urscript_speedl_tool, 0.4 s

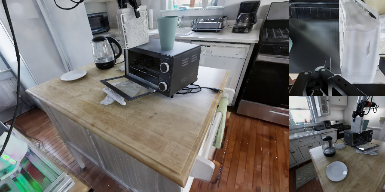R -61 50 782, 19 97 16, -67 1 74, 81. Camera 391, -4 55 84, 100 8 0

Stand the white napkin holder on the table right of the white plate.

speedl(in_tool([0.001, 0.000, 0.000, 0.00, 0.00, -0.01]), a=5)
rq_move(20)
